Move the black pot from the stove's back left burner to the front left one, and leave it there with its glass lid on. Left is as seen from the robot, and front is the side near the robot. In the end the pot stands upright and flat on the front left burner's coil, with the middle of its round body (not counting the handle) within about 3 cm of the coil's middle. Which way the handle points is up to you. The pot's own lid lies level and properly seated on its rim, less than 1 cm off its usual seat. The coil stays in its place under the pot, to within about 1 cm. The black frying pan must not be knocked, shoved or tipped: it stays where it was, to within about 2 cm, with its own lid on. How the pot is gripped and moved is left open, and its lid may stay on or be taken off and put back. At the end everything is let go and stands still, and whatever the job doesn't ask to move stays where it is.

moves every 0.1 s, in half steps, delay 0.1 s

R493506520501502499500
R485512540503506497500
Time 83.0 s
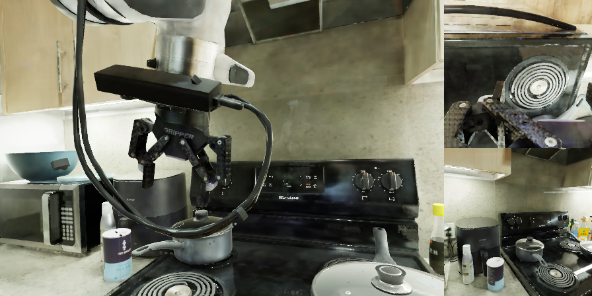C501 R476523349482595524407475529088e419447235

R475520566505510494500
R466526582504514493500
R462528590504514493500
R462530593504516493500
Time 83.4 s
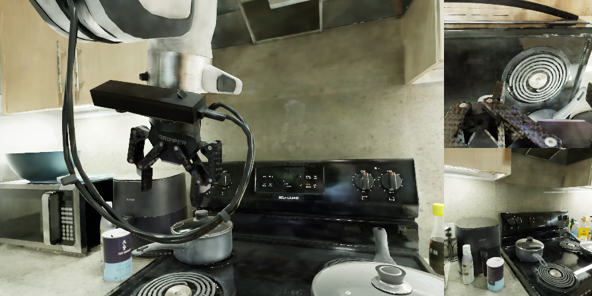C501 R473526357486595526408478531088e420446238

R467530594507516493500
R468530592507518493500
R468530592507518493500
R468532592507518493500
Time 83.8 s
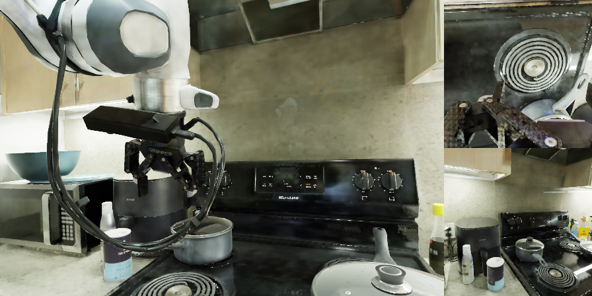C501 R468530371493595530409482537088e422442246

R468532592507518493500
R471532592507518493500
R471532595507518493500
R472532596507518493500
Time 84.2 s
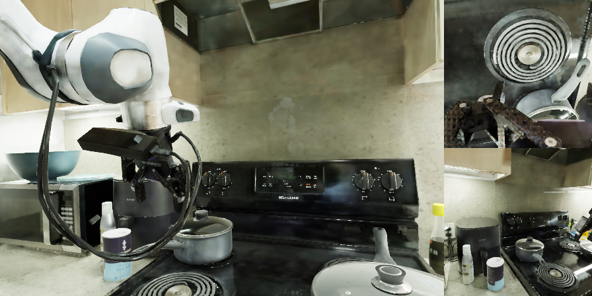C501 R463535383500594534411485543088e423439255

R475532599507518490500
R480532600505516488500
R485534600506516487500
R490536601506516487500
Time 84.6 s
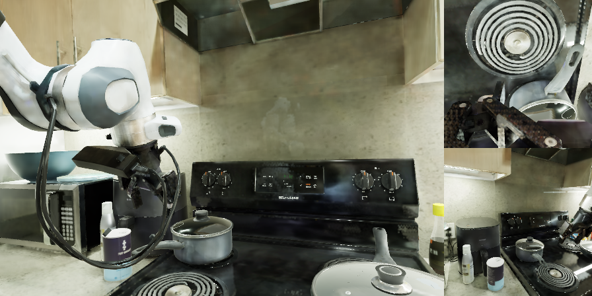C501 R457540394507593537413487548088e424437265

R492540601508518485500
R492540601508518485500
R492546601509516484500
R495546598512514484500
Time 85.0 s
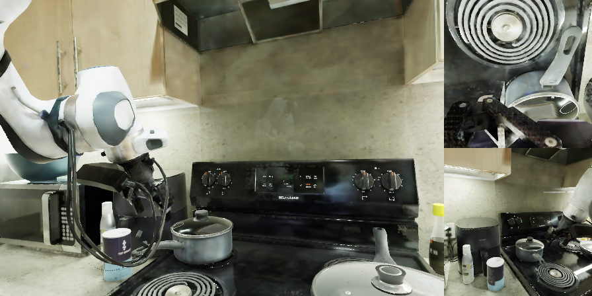C501 R454546407517590539416493554088e425437279

R497542589512512487500
R500536578512512489500
R503530568512510492500
R507524558511508494500
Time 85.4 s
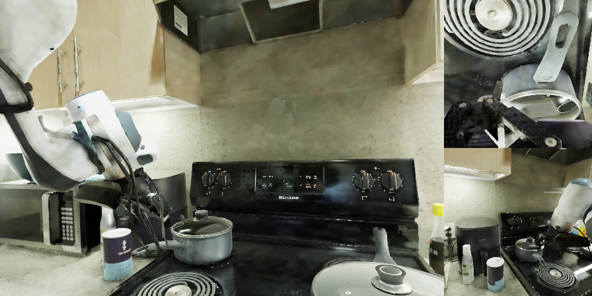C501 R452553417528587542419498558088e430439292

R508520548510508492500
R510514539507506493500
R510510533507506493500
R509506529505506494500
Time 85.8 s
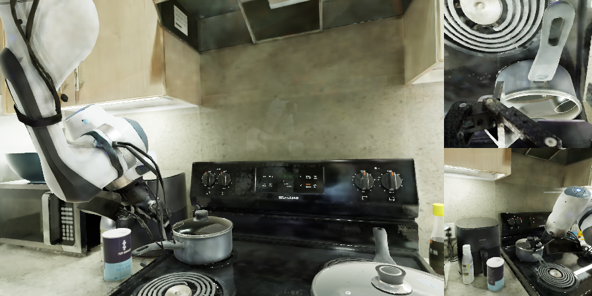C501 R452557423532583545420498560088e435441300

R508508526505506491500
R508508524505504491500
R507510522505504491500
R508506518504504493500
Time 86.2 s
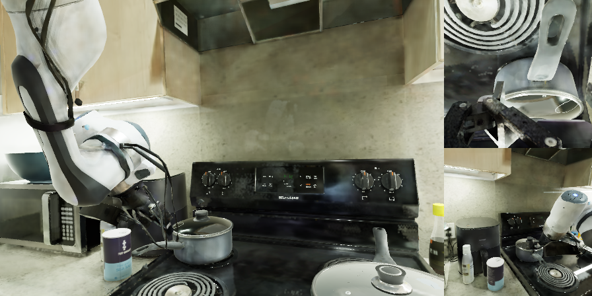C501 R453559425535582546421499561088e437442302

R509500517504504496500
R508496515
R509494514
R508494512
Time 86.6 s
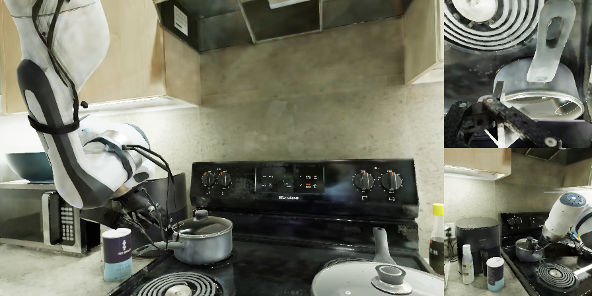C501 R453560426536581547422499562088e437443304

R508494512
R505496510
R505498507
hold
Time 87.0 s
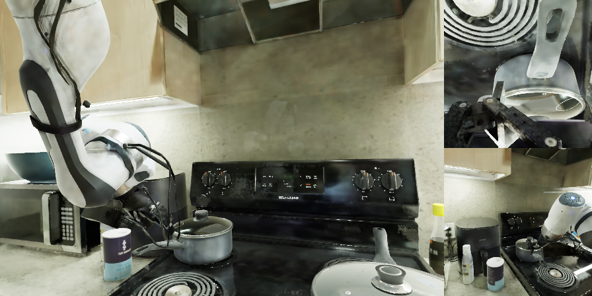C501 R454560427537580547422500563088e437443304

hold
hold
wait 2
R503514506
R508528512
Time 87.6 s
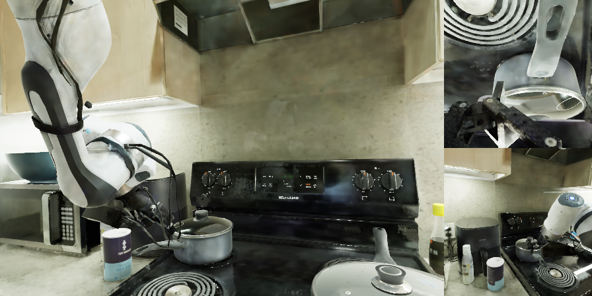C501 R454560427538580547422500563088e438443305

R515552525500498500500
R520570534
R520576537
R519574539497498503500
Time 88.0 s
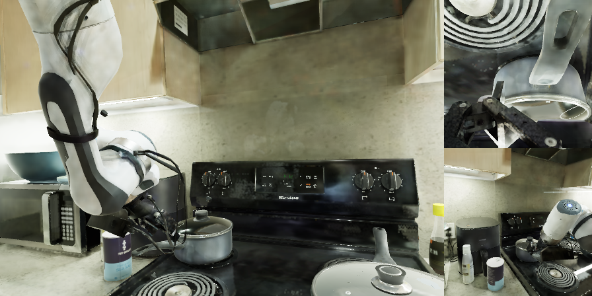C501 R456565429538579548422500562088e440445309

R513560533
R510546531
R505530524
R502520518
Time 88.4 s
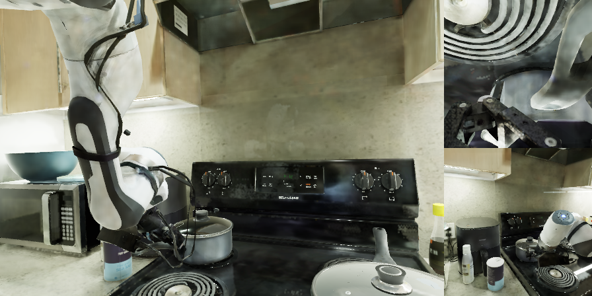C501 R459575433538580547421501562088e445451317

R501510511501498501460
R499502507501500501460
R497500503501500501460
R496498502501500501460
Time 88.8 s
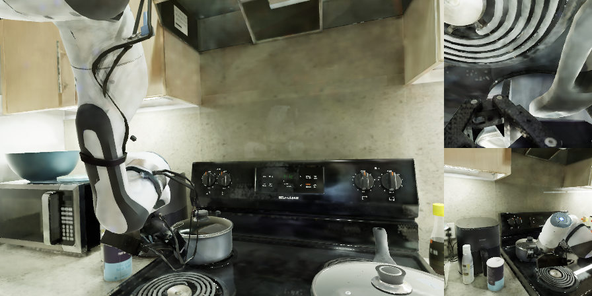C501 R460578435537580547421501562069e447453320

R496498502501500501460
R497498500501500501460
R497498500501498501460
R500498500500498500460
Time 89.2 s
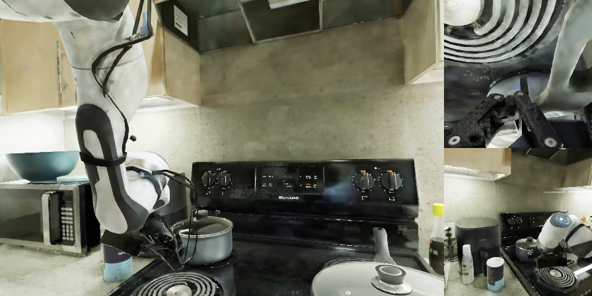C501 R460577435537580547421500562041e446453320

R499498499500498500460
R499498499500498500460
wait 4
R499490499
R499482499
R497462497504500498490
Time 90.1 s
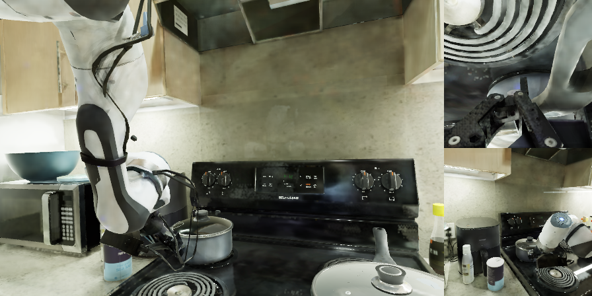C501 R460577435537580547421500562041e446453319

R494444495506500497490
R492434490507500495490
R491428483505500494461
R493438483504502496462
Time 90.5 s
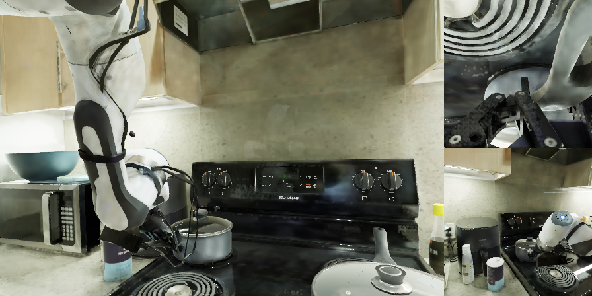C501 R459574435537579549421500561039e446452318

R496446486504502496462
R501450493504502496490
R504450498504502496490
R506448500507502495490
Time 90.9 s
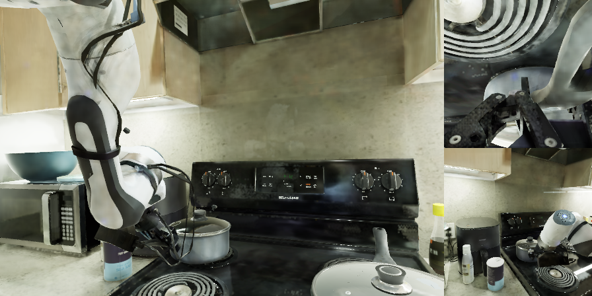C501 R458574433537579549421500561039e444450316

R506448500507502495490
R506452500504502496490
R504462501
R503476500
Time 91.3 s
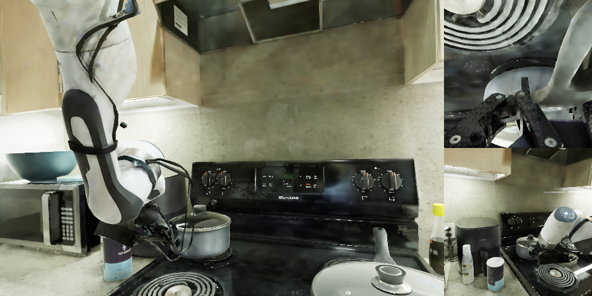C501 R458569434538578550421499562039e443449314

R501492499
R501504499
R503510500
R503508503
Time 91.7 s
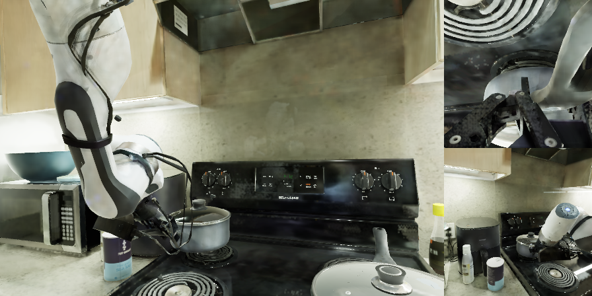C501 R458566433539577550421499561039e442447312

R503506506
R502504507
R502504507
R502504507
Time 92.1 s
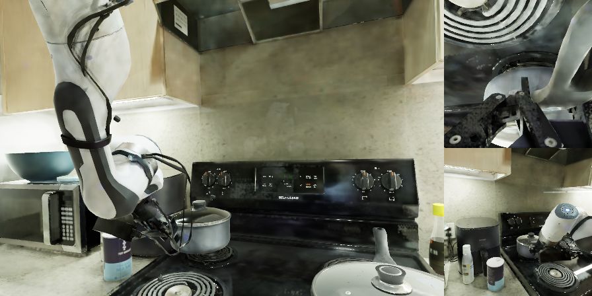C501 R458567433539577550421500562039e442447312

R502504507
R503502508
R502500510
R500498508
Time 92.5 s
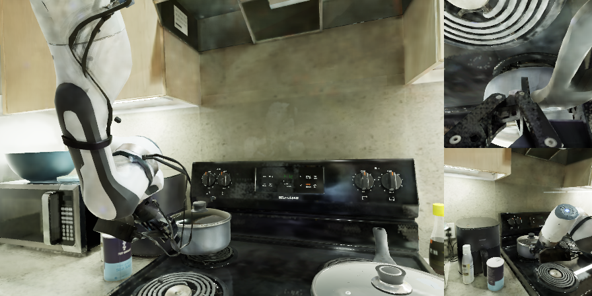C501 R458567433539578549421500562039e442447313

R499498507
hold
hold
hold
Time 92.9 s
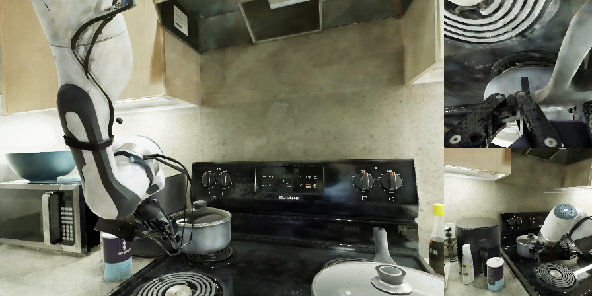C501 R458567434539577550421500562039e442448313

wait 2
R496500483501502499490
R491498471
R483496441501506499490
R476492413501510499490
R480486420504510498490
R480478406506512497490
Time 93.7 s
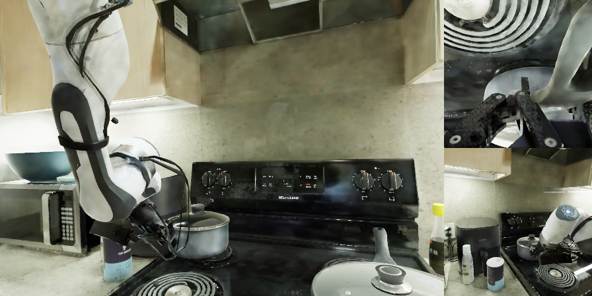C501 R456569429539578548422500562039e441447311

R481474399507514495490
R482476400505514494490
R479476392505516494490
R477478388505516494490
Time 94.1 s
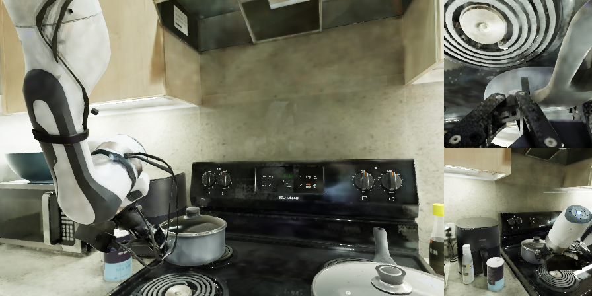C501 R453568419541579547425500566039e437443305

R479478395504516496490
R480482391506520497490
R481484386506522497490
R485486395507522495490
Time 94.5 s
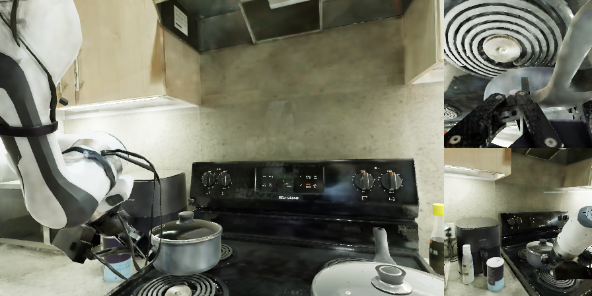C501 R449568407543579544428500570039e431440297

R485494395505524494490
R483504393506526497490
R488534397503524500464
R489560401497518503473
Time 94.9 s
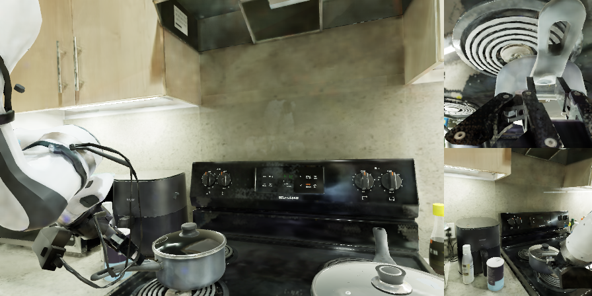C501 R446565398550575543434500575024e426438288

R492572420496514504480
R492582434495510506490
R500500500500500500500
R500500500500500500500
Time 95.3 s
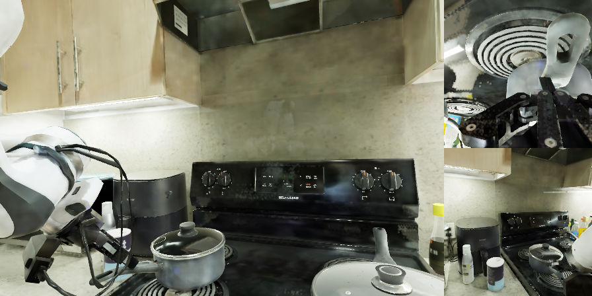C501 R446566394553573543438499578000e424438285

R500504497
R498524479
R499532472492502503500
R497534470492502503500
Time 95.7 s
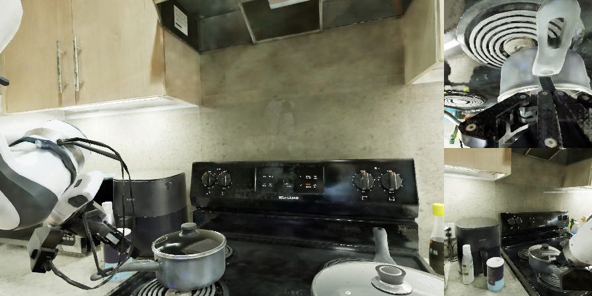C501 R446562397553571546437497578000e424438284

R497534470492502503500
R497534470493502505540
R497532470493502505540
R497528476494502503540
R499518486497502503540
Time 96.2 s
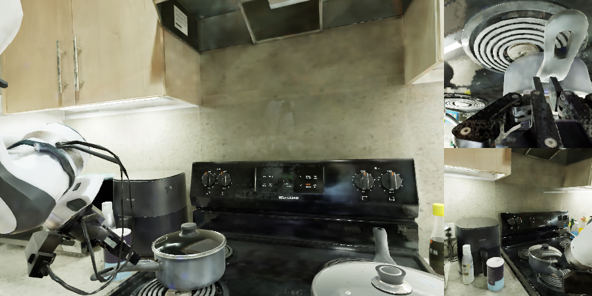C501 R446564395553572544437499578018e424438285

R500508494499502501540
R497506497500500503535
R496506499500500503526
R496504499500500503517
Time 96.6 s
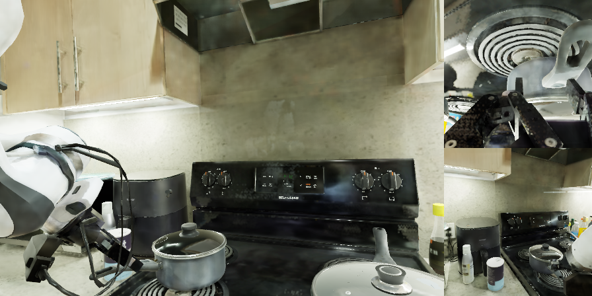C501 R446566393553573543438499578055e424438285

R497502500501500501507
hold
hold
hold
hold
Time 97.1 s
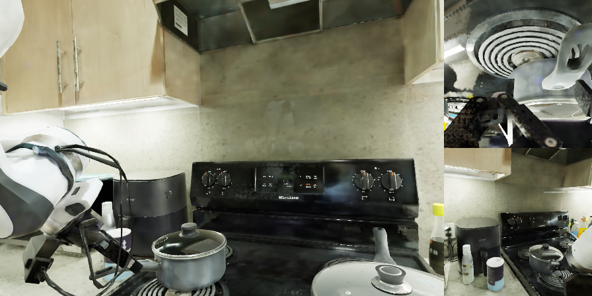C501 R446566393553573543438499578067e424438285

hold
hold
hold
R503510508496494504521
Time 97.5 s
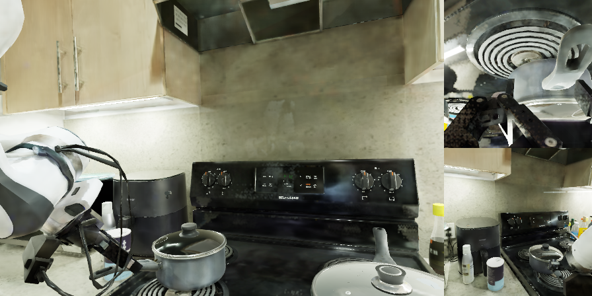C501 R446566393553573543438499578067e424438285

R507522517492490506521
R516544528485486511518
R526560540479480511508
R531564547481482509500
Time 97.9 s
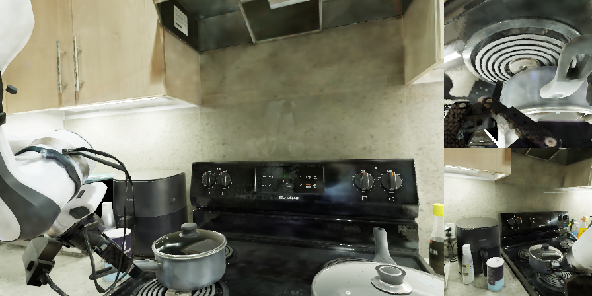C501 R445569394548577542435498576088e426438288

R532566551485486508500
R526556545489490503500
R519546542494492500500
R515532535497494500500
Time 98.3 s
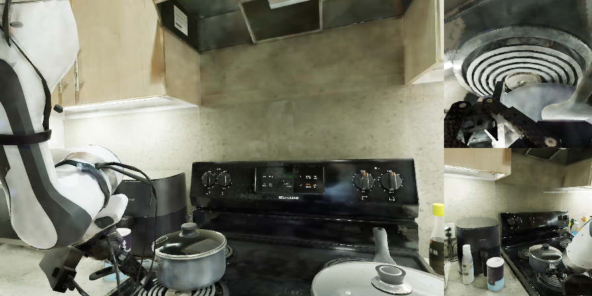C501 R449578397543582539432501573088e432440298

R514524526
R515518519499498499460
R514516515499500499460
R513516512499500499460
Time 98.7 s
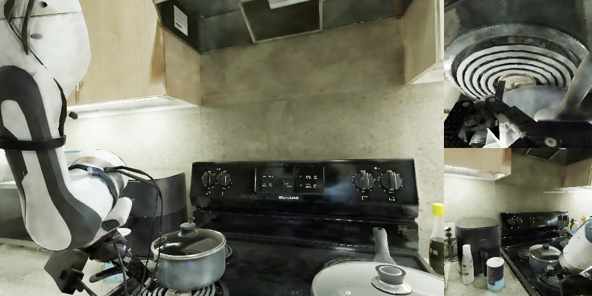C501 R449580400542581540430501571079e434442302

R513516509497502500460
R513516506497502500460
R513516506497502500460
R513518506497502500460
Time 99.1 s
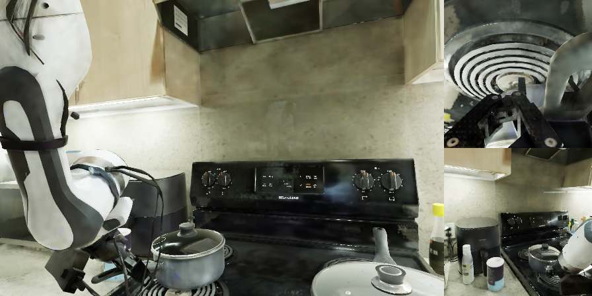C501 R449580401542581541429501571045e434442302

R513518506497502500460
R513518506497502500460
R513518506
R513516506
R513516506
R513516506
R512508505
R512500505499502499490
R511480502500502497490
R508462500503502494490
R506450497504502493490
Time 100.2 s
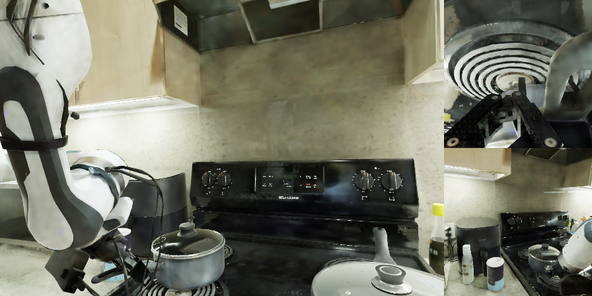C501 R449580401542581541429501571045e434442302

R503438494505502491490
R502442491504500493490
R501450490504500493490
R501458490504500493490
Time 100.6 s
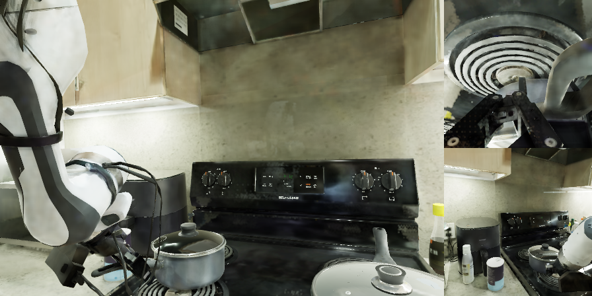C501 R449577401542581541430500571044e434441300

R502464491503500494490
R501466493503500494490
R503466494503500494490
R501468496503500494490
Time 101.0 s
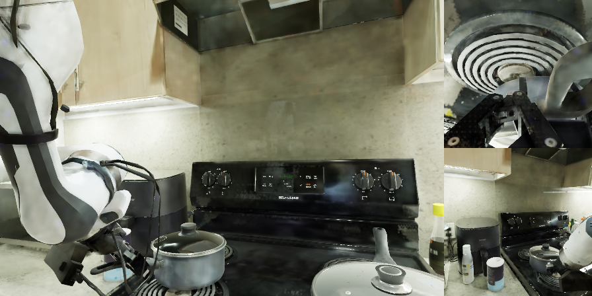C501 R449575401543580541430500571043e433440298

R503474497
R503484497501500496462
R506490503501500496463
R507492507500500497463
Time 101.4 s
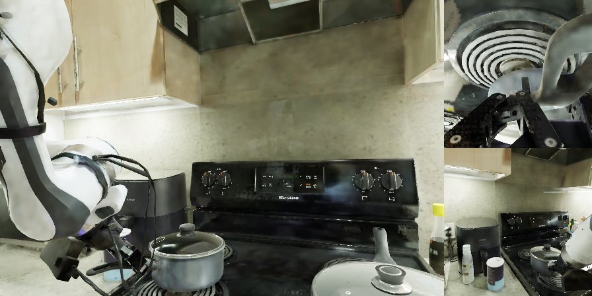C501 R449573399543580542430501571038e431439295

R506496508
R505498507
R505498507
R505498507
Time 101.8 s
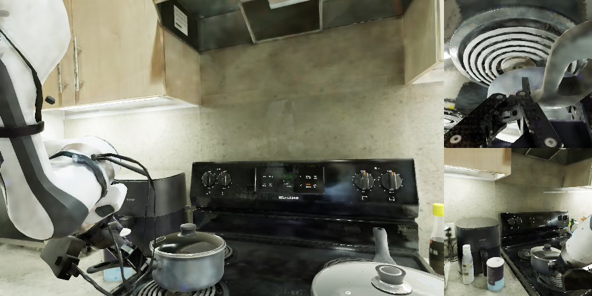C501 R449572399544579542430502571037e430439294

R502498507
R502500507
R502500507
R500502506
